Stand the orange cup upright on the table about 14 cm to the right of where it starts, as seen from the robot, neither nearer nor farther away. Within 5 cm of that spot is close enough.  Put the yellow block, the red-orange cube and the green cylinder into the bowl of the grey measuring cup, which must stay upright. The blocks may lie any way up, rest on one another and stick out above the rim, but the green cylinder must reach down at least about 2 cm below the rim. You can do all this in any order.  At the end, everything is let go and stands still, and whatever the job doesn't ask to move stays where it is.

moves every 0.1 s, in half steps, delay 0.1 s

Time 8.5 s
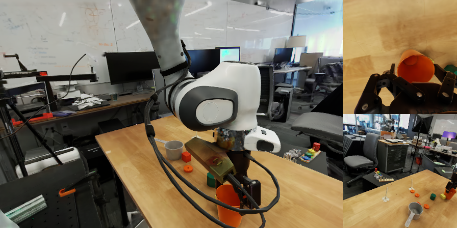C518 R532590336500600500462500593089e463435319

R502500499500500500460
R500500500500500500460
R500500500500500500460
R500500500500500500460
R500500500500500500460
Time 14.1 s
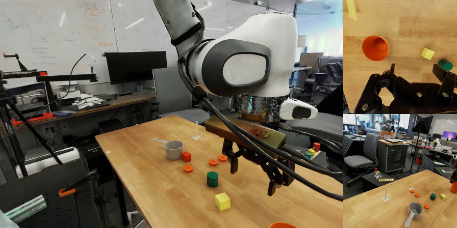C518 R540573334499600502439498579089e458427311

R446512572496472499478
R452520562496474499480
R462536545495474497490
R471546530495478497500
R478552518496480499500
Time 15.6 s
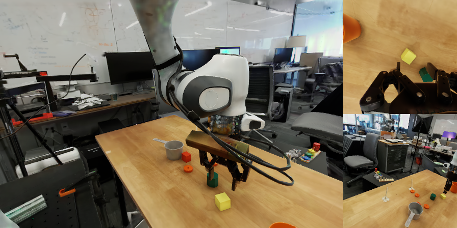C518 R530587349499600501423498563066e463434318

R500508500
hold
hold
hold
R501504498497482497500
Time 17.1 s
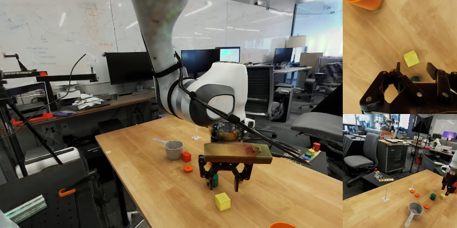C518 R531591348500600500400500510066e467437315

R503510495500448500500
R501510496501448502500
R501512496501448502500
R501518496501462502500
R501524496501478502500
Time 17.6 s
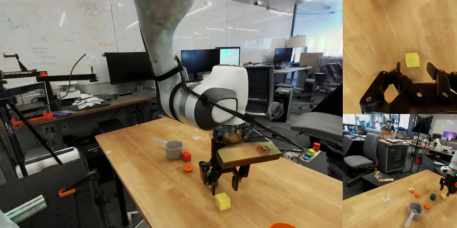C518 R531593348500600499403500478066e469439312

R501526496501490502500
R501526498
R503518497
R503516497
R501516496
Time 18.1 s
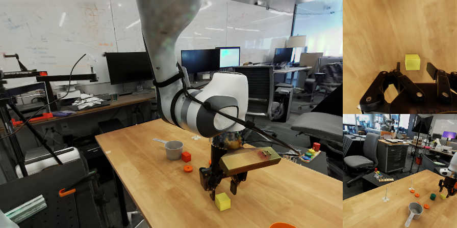C518 R531597348499600499403499474066e471441312

R500516494
R500514492
R502508491
R504504491
R506502490
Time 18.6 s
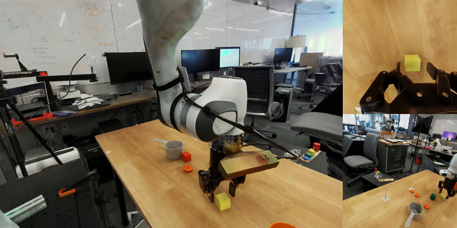C518 R530599349499600500404499473066e472442312

R506502490
R506502490
R504502491499500498460
R503504495499500498460
R501502498500500500460
R498502501500500500460
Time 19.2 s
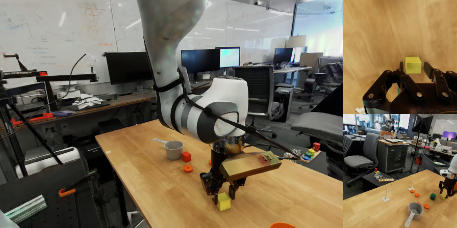C518 R531599347500600500404500473045e472443312

R499500502500500500460
R501500502500500500465
R499500502500500500467
R499500502500500500467
R491486498500500500467
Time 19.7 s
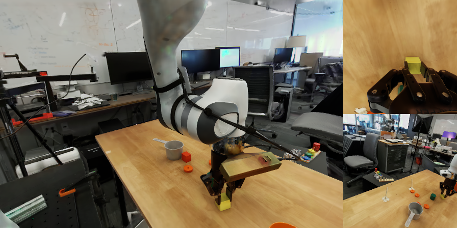C518 R531599347500600500404500473034e472442312

R484472496
R481434505
R476394512
R461372539
R443364560
R432390573
R425418575
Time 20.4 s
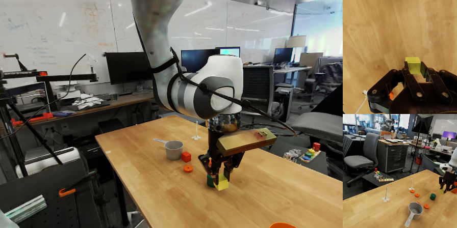C518 R530585355502600501404502471034e465435312

R426444573497502505490
R442466546497504505490
R446476547497504505490
R448480553497504505490
R443480567497504505490
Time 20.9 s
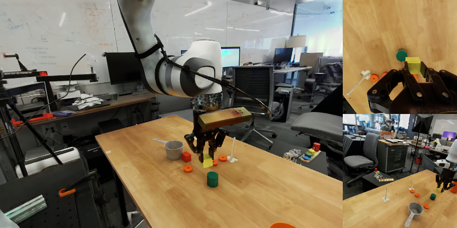C518 R521577370502600502405502470034e459430316

R452480552497504503490
R453482558495504503490
R457482563495504503490
R455484574495504503490
R463486557
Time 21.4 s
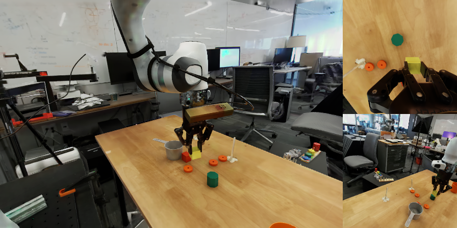C518 R514577381501600502405502470034e457430320

R462490562
R461496566
R458498577
R466500561
R465502563
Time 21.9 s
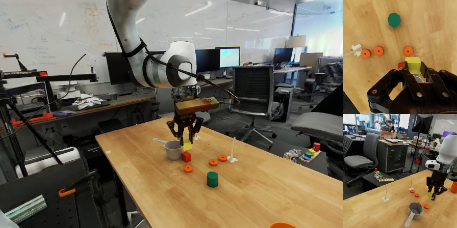C518 R507575396501600501404502471034e455431326

R464502567497502503490
R463504572
R461506574
R464506569
R470508559494500502490
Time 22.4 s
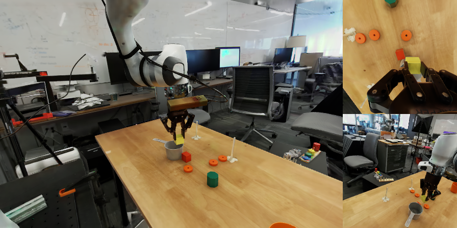C518 R501576409501600502405501470034e454433332

R478506543494502502490
R484508533494502502490
R486508526494502502490
R487508522494502502490
R487506520494502502490
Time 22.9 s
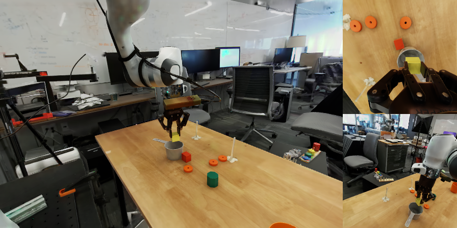C518 R498577416501600502405501470034e454436336

R486506518494502502490
R488502511494502502490
R490506509
R492508508
R492510508
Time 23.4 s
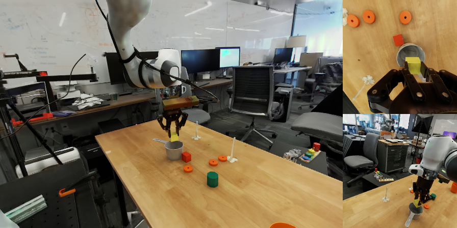C518 R497578418500600502405501470034e455437338

R491508506
R492506502
R494502500
R496500499
R496498499
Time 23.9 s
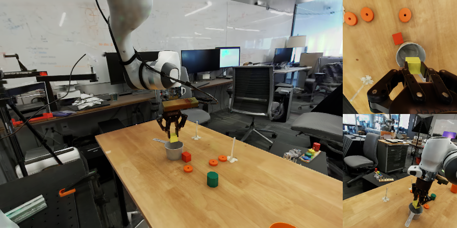C518 R496580419500600502405500470034e455439339

R496498499
R496498499
hold
hold
hold
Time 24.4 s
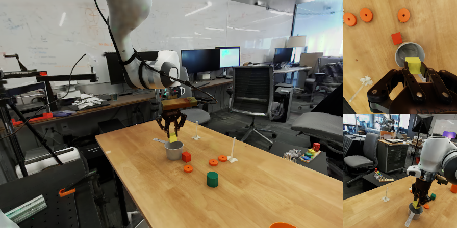C518 R495580420500600500404500471034e454439340

hold
hold
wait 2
R503510497
R509520496
R508520498
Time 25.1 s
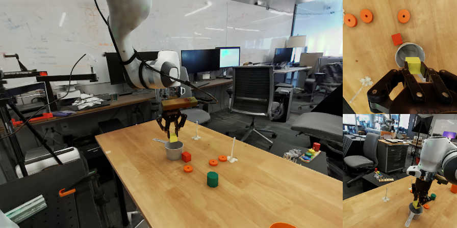C518 R496580419500600499404500471034e454439340

R506516500
R503510505
R503506505
R503504505
R503504505
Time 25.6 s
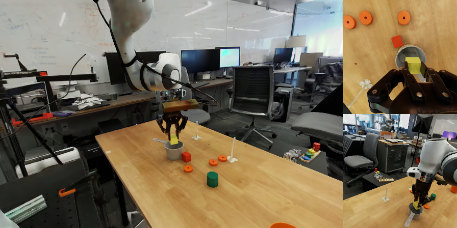C518 R497582418500600498404499471034e455440340

R504516509
R505528511
R504542509
R503548510
R502540508
R502536508
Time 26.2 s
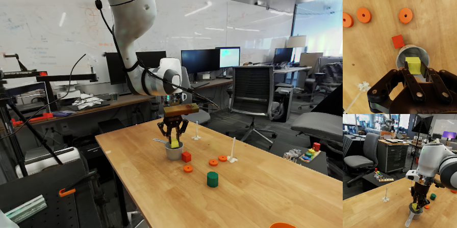C518 R497587419499600499404499470034e457443342

R502528508
R502524508
R502522506
R502518506
R501516504
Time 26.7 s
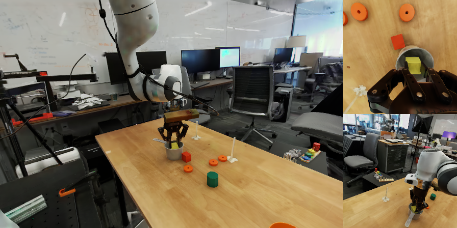C518 R497592419499600499405499470034e458447344

R501518504
R499516502
R499512502
R499508504
R501502504
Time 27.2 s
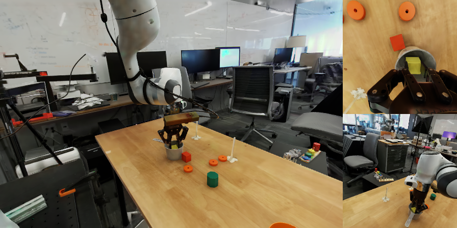C518 R497595419499600499405499470034e459449345

R501500504
R501500504501502498514
R501498504501502498506
R501498502502502499506
hold
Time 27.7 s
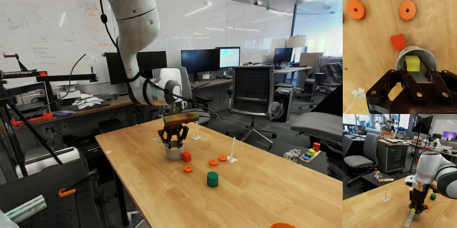C518 R497595420500600499404500471040e459448345

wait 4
R494486491
R488474487
R488450487
R488428485
R488408485
R485398481
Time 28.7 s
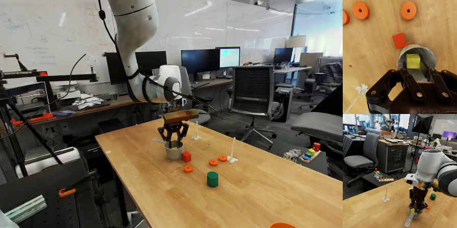C518 R498591420501600501404502471040e458446344

R499408457
R511420433497500505500
R517438423495498505500
R525456413495498505500
R526468409498498507500
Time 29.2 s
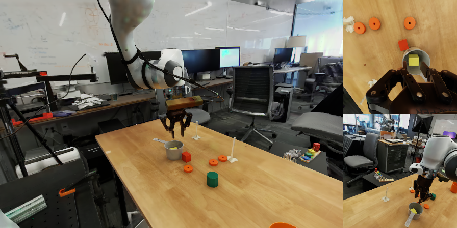C518 R502578415503600501404503473040e455437337

R526476409498498507500
R530480408500498506500
R533482411
R532482415
R534484417501498504500
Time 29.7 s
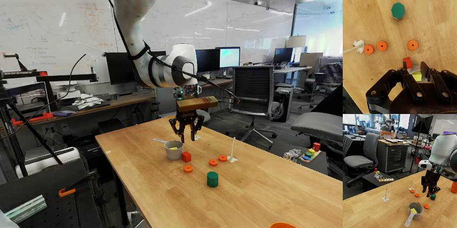C518 R513576397502600499403501474040e457434329

R534486417
R535486419
R536492418503498503530
R538498418503498503530
R532502425502498501527
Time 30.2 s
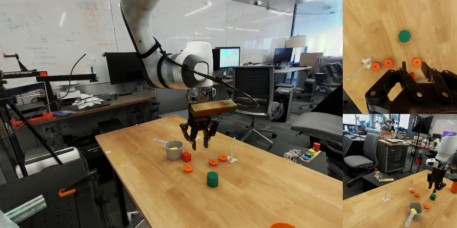C518 R522577382501600499403500476051e460433322

R527512437502498501518
R520518449502498501510
R515522461
R510520475
R506524484503496503500
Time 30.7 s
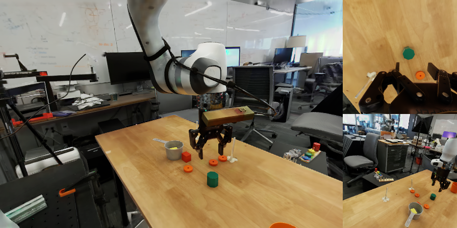C518 R528580372501600498403501477070e462434319

R503526489503496503500
R504526493503496503500
R507524494502496501500
R507520496502494501500
R508520498502494501500
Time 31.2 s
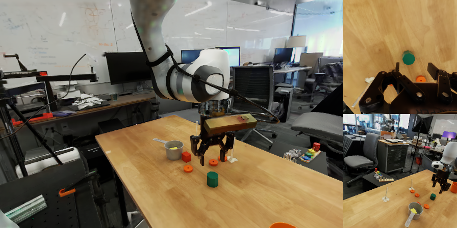C518 R528584370500600499402500478070e464436319

R508520500502494501500
R508520500
R509514502
R509510502
R509506502
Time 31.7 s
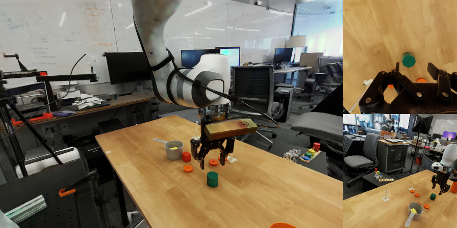C518 R528586369500600499402500478070e465437319

R509502502
R509502502
R508502500
R504502501
hold
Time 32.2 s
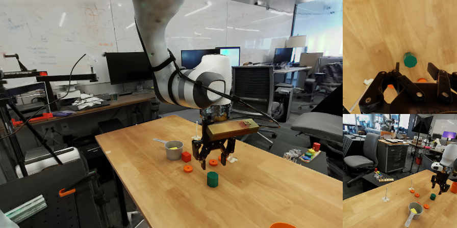C518 R529586369500600499403500476070e466438319

hold
R497500503
R497498503
hold
hold
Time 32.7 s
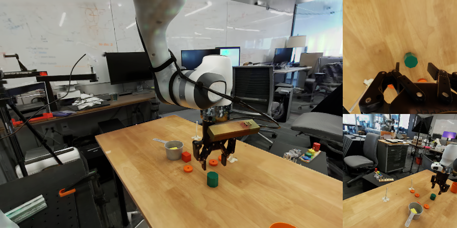C518 R529587370500600500403500475070e466438319

hold
hold
R501508504500512500500
R503514510500522500500
R503526512500532500500
R504536514500538500500
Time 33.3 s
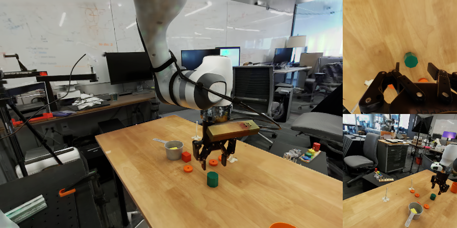C518 R529587370500600500402500480070e467439319

R505532513499530498500
R505532511499520498500
R504530507499512498500
R505526505499510498500
R505524503499508496500
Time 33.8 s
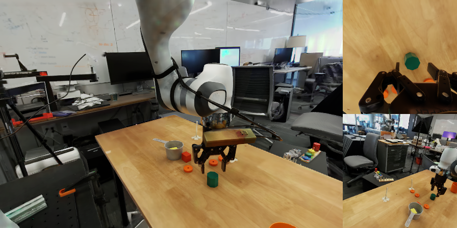C518 R529593371498600500400498492070e469442321

R505520505499506496500
R503520505499506496500
R501520504499506496500
R501516502499506496500
R502512501499506496500
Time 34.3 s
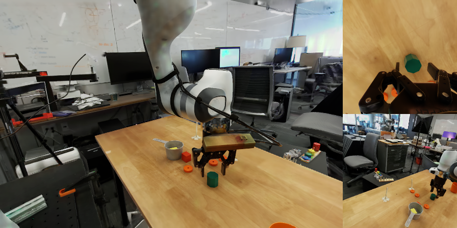C518 R529596371498600501400498493070e470444322

R505508503497504497500
R505504503497504497500
R505502503497504497500
R502502501497504497500
hold
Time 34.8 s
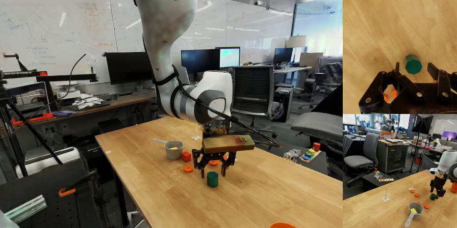C518 R529597371499600500400499493070e470445323

R501502502499504498460
R501502502499502498460
R502502499502502499460
R499502498502500499460
R499502498500500500460
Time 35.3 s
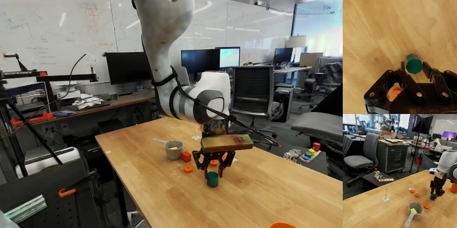C518 R529597371500600499400500495044e470445324

R498502499501500502461
R498502499501500502461
R498502499501500502461
R492488494
R485476491
R482436496500492500490
R480398501500486500490
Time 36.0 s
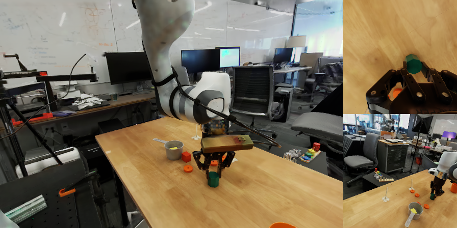C518 R529597371500600500400500495040e468443324

R465368524501476502490
R448354538499468502490
R435378552497466503490
R426410557497466503490
R426440557497468503490
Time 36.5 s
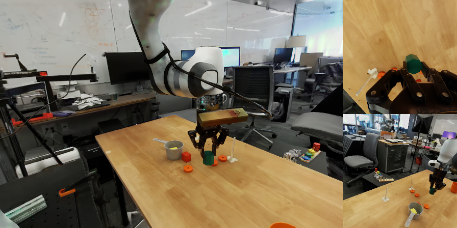C518 R524577382501600501402501480040e462435322

R428466558497470503490
R433478561496470501490
R436482564496470501490
R441484565494470500490
R445486568494468500490
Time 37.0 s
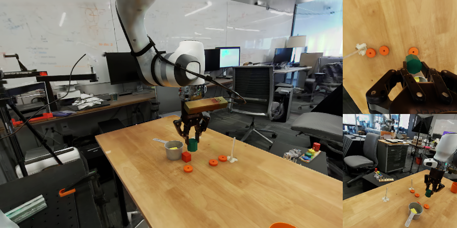C518 R513575395500600502406500466040e457432325

R455488564493470498490
R462494562496472499490
R471498555496476499490
R477502547496478499490
R486502533496482499490
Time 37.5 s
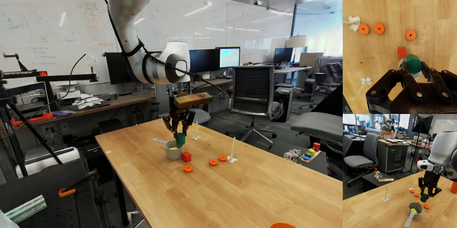C518 R503574408500600502412501452040e455433331

R491502527496486499490
R493502522496490499490
R495502520496490499490
R494502518496490499490
R494502518495492497490
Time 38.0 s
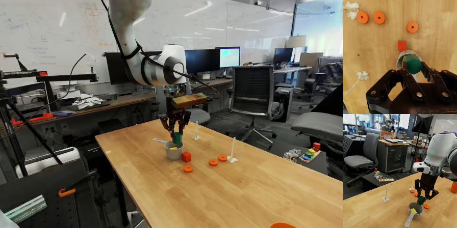C518 R500576413499600502415500448040e456435333

R496504516495492497490
R497506513495494497490
R500506508495496497490
R503504505495498497490
R507500502
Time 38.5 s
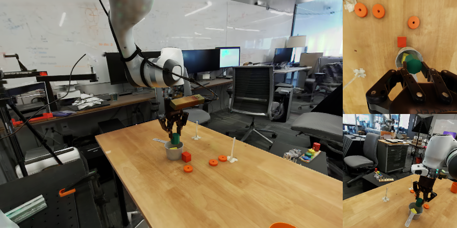C518 R498578415499600502416500446040e456437335

R509496502
R508494500
R508494500495498497490
R506494498
R504496499
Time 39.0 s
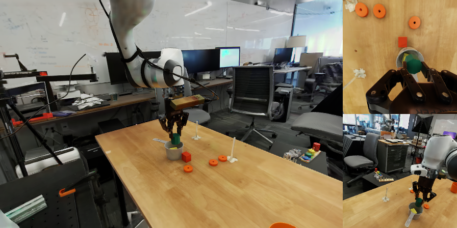C518 R499578415500600501416500446040e456437335

hold
hold
hold
hold
R497512505
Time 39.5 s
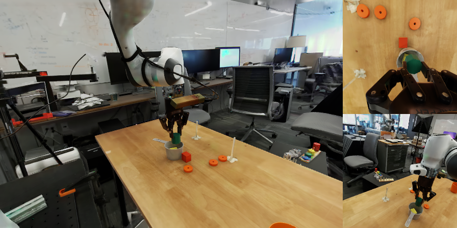C518 R499578415500600500416500445040e456438336

R494522510
R494520510
R496516509
R500508508
R503502505
R503500505
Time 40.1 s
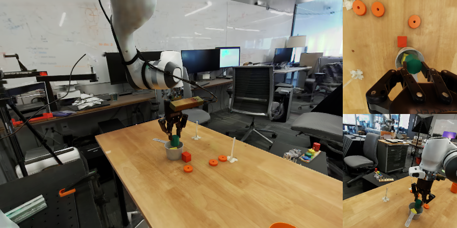C518 R498580416499600499416499445040e457439337

R503500503
R503510505
R506520507
R506520507
R503524505
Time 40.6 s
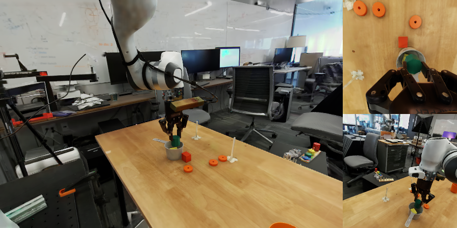C518 R499582416500600499416499445040e458440337

R503522503
R502522501
R502520499
R502520501
R501520502
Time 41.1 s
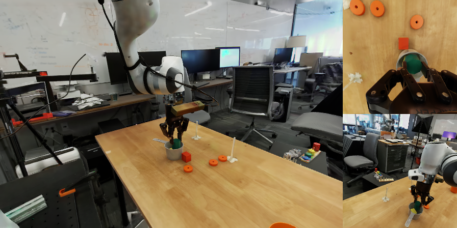C518 R499586415500600499416499445040e459442338

R501516502
R501510504
R501506504
R502502506
R501500504
